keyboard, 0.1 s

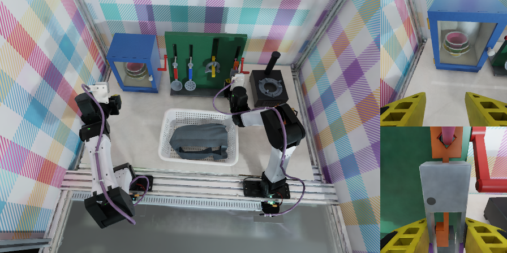R 215 790 665, 3 13 99, 100 -2 -3, 34. L -330 693 495, -4 42 90, 100 0 4, 43. Camera 944, 0 89 46, 100 0 0

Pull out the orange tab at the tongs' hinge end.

R> z17
